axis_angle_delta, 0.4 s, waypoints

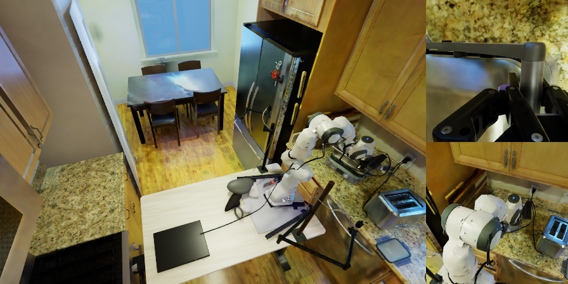R 569 -89 170, 38 -7 -92, -91 -23 -35, 20. Camera -834 -745 1411, 23 70 -67, 95 -31 0

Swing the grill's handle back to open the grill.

position: -3.7 2.0 2.3; rotation: 0.68 0.29 -0.67 2.9; gripper: 0.0
